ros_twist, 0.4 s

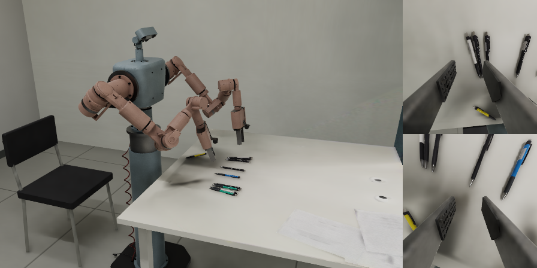R 385 33 68, 29 20 -94, 36 -93 -9, 41. L 488 226 100, 14 -8 -99, -1 -100 8, 42. Camera 944 -1676 852, -32 88 -34, 94 34 0

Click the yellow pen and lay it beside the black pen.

right_twist: {linear: {x: -0.215, y: 0.162, z: 0.002}, angular: {x: 0.12, y: -0.43, z: 0.77}}
right_gripper: {position: 0.042}
left_twist: {linear: {x: 0.000, y: 0.000, z: 0.000}, angular: {x: 0.00, y: 0.00, z: 0.00}}
left_gripper: {position: 0.042}
